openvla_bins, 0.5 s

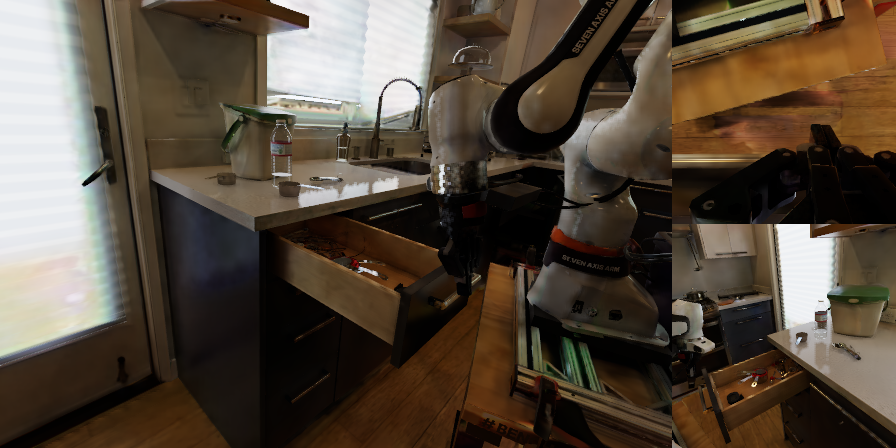R 225 112 569, 12 98 14, -70 19 -69, 0. Camera 231, 7 -94 -32

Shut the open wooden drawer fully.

128 139 132 128 130 128 1
